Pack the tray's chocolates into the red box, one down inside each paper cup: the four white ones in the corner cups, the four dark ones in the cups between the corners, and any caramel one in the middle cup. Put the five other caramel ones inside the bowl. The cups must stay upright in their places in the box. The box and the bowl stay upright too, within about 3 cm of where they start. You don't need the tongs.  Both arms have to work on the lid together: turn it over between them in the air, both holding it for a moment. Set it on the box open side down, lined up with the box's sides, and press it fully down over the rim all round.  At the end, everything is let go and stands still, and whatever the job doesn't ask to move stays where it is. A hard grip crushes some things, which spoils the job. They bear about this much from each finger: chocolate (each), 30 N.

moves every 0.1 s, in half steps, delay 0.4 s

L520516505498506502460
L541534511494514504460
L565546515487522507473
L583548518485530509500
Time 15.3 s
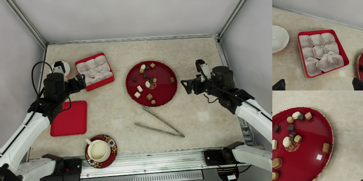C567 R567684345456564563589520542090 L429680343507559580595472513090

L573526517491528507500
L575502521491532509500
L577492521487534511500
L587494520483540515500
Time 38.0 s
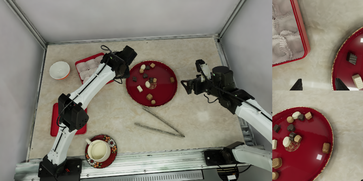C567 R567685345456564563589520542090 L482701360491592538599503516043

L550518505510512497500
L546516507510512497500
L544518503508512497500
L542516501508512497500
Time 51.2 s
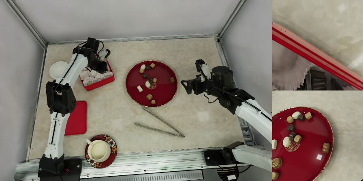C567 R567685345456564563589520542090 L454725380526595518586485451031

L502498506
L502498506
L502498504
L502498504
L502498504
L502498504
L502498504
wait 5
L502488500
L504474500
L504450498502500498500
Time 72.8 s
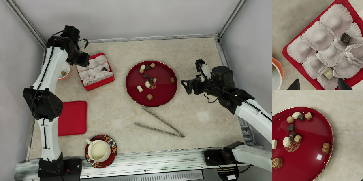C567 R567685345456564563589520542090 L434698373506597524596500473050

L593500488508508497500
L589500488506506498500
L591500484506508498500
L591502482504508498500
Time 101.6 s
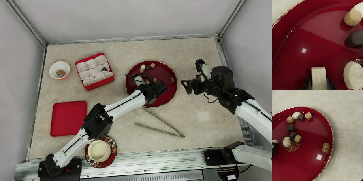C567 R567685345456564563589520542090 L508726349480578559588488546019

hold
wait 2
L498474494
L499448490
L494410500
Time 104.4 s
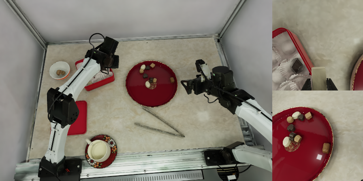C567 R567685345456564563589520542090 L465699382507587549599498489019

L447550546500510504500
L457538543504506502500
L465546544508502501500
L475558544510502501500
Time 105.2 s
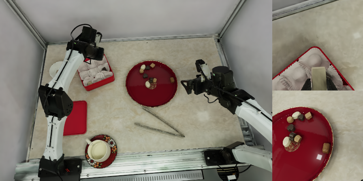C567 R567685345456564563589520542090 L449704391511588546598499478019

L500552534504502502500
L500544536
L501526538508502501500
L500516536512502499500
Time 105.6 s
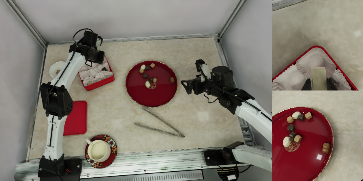C567 R567685345456564563589520542090 L448712391511590543597499478019

L500514534514502499500
L498518528512502499500
L498514526512502499500
L498504530514502499500
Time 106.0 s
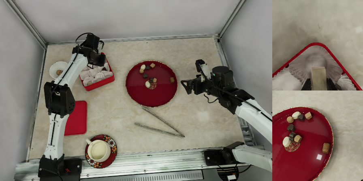C567 R567685345456564563589520542090 L449719391510591540597499478019

L498500532516502499500
L498504528514502499500
L496500526512502499500
L496496522512502499500
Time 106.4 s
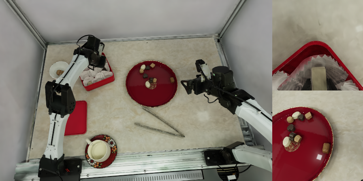C567 R567685345456564563589520542090 L448723391510591539597499478019

L497492520510502501514
L497492520510502501508
L497490520508502501505
L497490520510502501500
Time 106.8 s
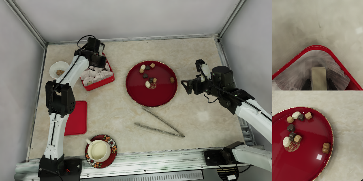C567 R567685345456564563589520542090 L448724392510591541597499478019

L497490520508502501500
L497490520508502499500
L497492516508500499500
L497492514506500498500
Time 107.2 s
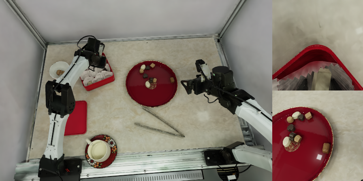C567 R567685345456564563589520542090 L448725392510590541597500477028

L501494510
L504498504
L504498502
L504498502
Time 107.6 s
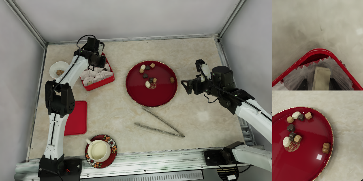C567 R567685345456564563589520542090 L448724394511589544597500477028

hold
L502502498
L502506496
L502508496
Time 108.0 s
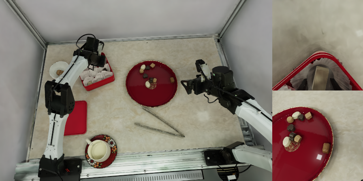C567 R567685345456564563589520542090 L448723394511589545597500477028

L502508496
L502508496
L500508496
L500508496
L502508496
L500508496
L500506496
L500504496
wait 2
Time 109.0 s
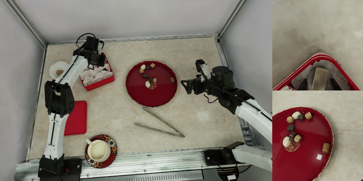C567 R567685345456564563589520542090 L448723395511588545597500476028

hold
L500486502
L502472506
L503442508506500498500
L503418508510500499500
L500400498514500497500
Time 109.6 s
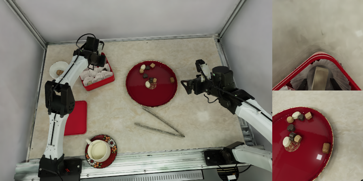C567 R567685345456564563589520542090 L448723394511589545597500476028

L500366498520498495500
L528342498527500492514
L528358496524500494514
L553374488523500492510
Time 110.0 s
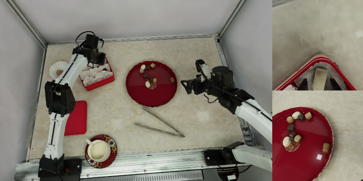C567 R567685345456564563589520542090 L448720395511589545597500476028

L574418479515496493500
L588444472511490491500
L588454472509486491500
L582458474511480489500
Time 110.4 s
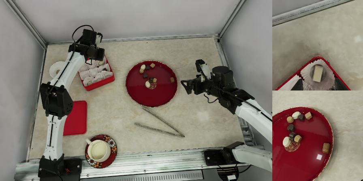C567 R567685345456564563589520542090 L451704396514584553597499476042

L574458477513476489500
L563460480513472489500
L565458480515470487500
L571458481517470485500
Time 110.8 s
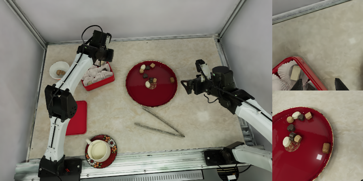C567 R567685345456564563589520542090 L467703390517583553597495476042

L567464481515470485500
L568470479515470485500
L566476476513468485500
L562484478513468487500
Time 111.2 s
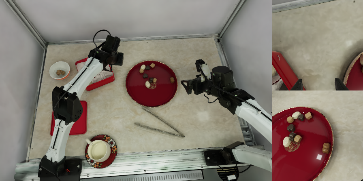C567 R567685345456564563589520542090 L479704386516583554598492484042

L560500476511472489500
L560512476509476491500
L554522480509478493500
L535526490506482496500
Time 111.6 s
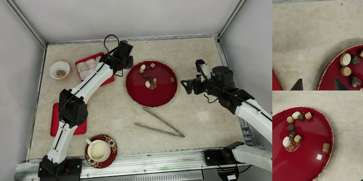C567 R567685345456564563589520542090 L492704380516580557599486493042

L524528494506486498500
L518522499508490499500
L518514501510492499500
L516516499510494501500
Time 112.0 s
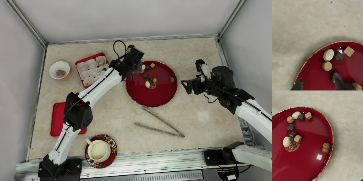C567 R567685345456564563589520542090 L502706374516579559598482499042

L516522495508496503500
L514524495506496502500
L510524497506496502500
L506524498506494502500
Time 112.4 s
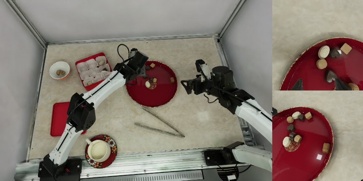C567 R567685345456564563589520542090 L505708373516579560598480500042

L504524498506494502500
L504520498506494502500
L502516500506494502500
L500514502506494504500
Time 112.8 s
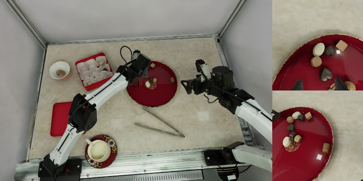C567 R567685345456564563589520542090 L508710372518578560598480498042

L496512504506494504500
L494512504504494504500
L494510504506494504500
L496508504506494504500
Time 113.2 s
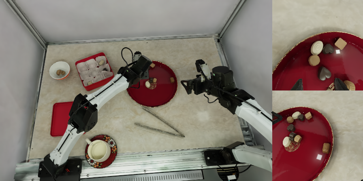C567 R567685345456564563589520542090 L509711371518578560598479498042

L496508504504494502500
L498506502
L498504500
hold
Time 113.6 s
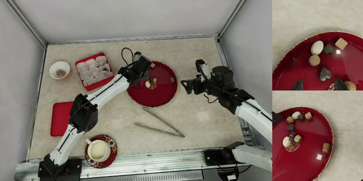C567 R567685345456564563589520542090 L509712371517578561598480499042

hold
hold
L502494500
L502496500
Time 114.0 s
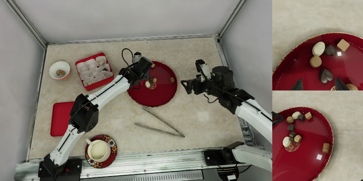C567 R567685345456564563589520542090 L509713371515577562598481500042

L502496500
L502496500
L502496500
L502496500
L502496500
L502496500
L500496500
L500496500
L502496500
L500496500
L500496500
L503516514500502500495
L504532524500502500495
L504538528500502500494
L502548526500502502494
L500542524500502500495
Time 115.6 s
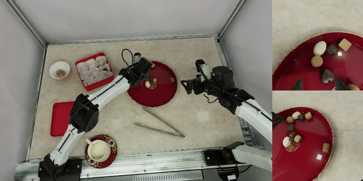C567 R567685345456564563589520542090 L508713371515577562598481501041

L502528528
L502516530
L500512530
L496512530
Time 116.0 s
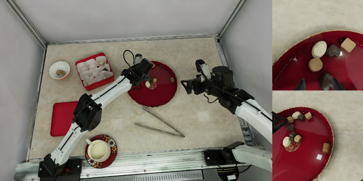C567 R567685345456564563589520542090 L510720373514578561598482501032

L496516528
L494518526
L494516524
L493512518
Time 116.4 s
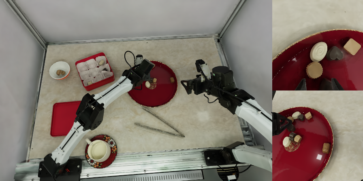C567 R567685345456564563589520542090 L511723375515577562598481500032

L495504518
L493502514500502500495
L495502514500502500495
L493504514500502500494
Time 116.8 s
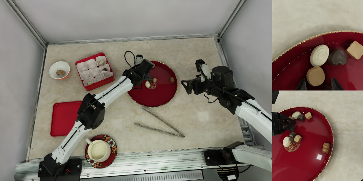C567 R567685345456564563589520542090 L511725377515577562598481501032

L489508509498502502494
L487510507498502502494
L492510503498502502494
L494508502498500502495
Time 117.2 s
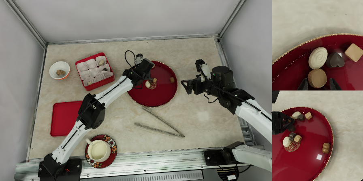C567 R567685345456564563589520542090 L512724378516576563598480500027

L498508498498500502495
L498508498498500502507
L498508496
L498508496
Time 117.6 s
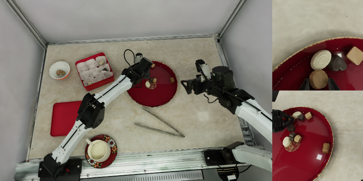C567 R567685345456564563589520542090 L511724379516576562598480499024

L496508496
L498508496
L498508496
L498508496
